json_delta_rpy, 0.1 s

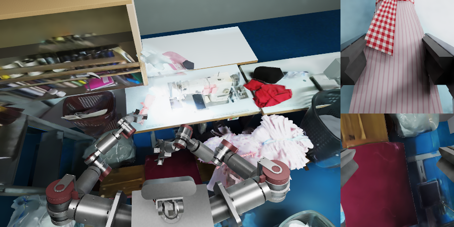R 326 73 106, 23 40 -89, 97 -10 21, 81. L 678 164 35, 61 -27 -75, -40 -92 0, 49. Camera -120 -11 1279, 53 -2 -85, -9 -100 -3

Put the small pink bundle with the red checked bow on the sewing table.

{"right": {"grip": 1.00}, "left": {"position": {"x": 0.1, "y": 0.0, "z": -1.3}, "grip": 0.09}}
